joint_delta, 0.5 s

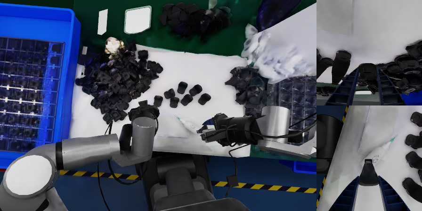R joints -66 -88 91 -133 100 -37 58, 225 -172 79, 0 41 -91, 100 1 0, 39. L joints -88 44 -101 -114 -133 -66 -15, 380 77 56, 39 0 -92, 1 100 0, 36. Camera 341 15 798, 4 0 -100, -21 -98 0

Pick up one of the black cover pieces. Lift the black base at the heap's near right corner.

R528524472606228532173487 L534570501437400565633489
